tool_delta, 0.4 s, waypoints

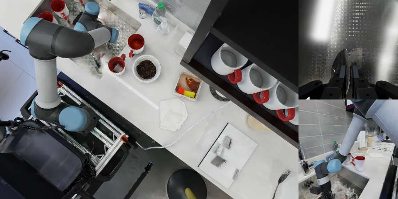R -395 1552 538, -35 90 -27, 38 40 83, 6. Camera 1433, 0 99 10, 100 0 0

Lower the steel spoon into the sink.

R500499511502500498494
